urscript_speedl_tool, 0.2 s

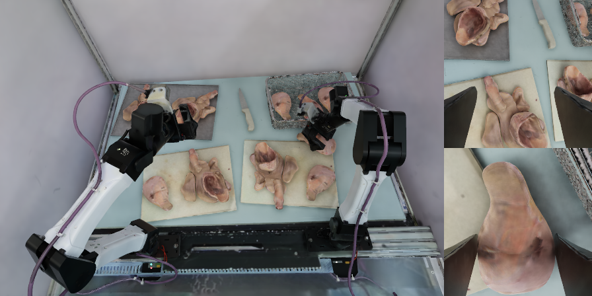R 316 904 587, -36 91 22, 54 0 84, 83. L -162 643 488, 23 44 87, 96 -23 -14, 83. Camera 931, -5 85 53, 100 6 0

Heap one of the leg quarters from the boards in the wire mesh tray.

speedl(in_tool([0.002, -0.002, 0.001, 0.00, 0.02, -0.02]), a=5) # right
rq_move(9) # right
speedl(in_tool([0.000, 0.000, 0.000, 0.00, 0.00, 0.00]), a=5) # left
rq_move(0) # left
